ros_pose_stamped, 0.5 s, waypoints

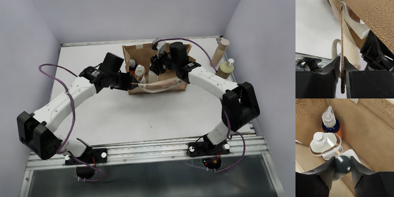R 402 -51 184, 60 68 -43, 75 -66 0, 35. L 280 38 209, 40 -42 -81, 82 -23 52, 6. Camera -142 7 866, 46 -3 -89, -7 -100 -1
right_pose: {position: {x: 0.4024, y: -0.0513, z: 0.1838}, orientation: {x: -0.771, y: -0.350, z: -0.485, w: 0.217}}
right_gripper: {position: 0.0345}
left_pose: {position: {x: 0.2801, y: 0.0380, z: 0.2094}, orientation: {x: 0.782, y: 0.543, z: 0.045, w: 0.301}}
left_gripper: {position: 0.0059}

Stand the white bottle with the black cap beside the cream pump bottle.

right_pose: {position: {x: 0.4127, y: -0.0610, z: 0.2471}, orientation: {x: -0.797, y: -0.341, z: -0.453, w: 0.206}}
right_gripper: {position: 0.0000}
left_pose: {position: {x: 0.2809, y: 0.0402, z: 0.2081}, orientation: {x: 0.780, y: 0.546, z: 0.044, w: 0.303}}
left_gripper: {position: 0.0000}
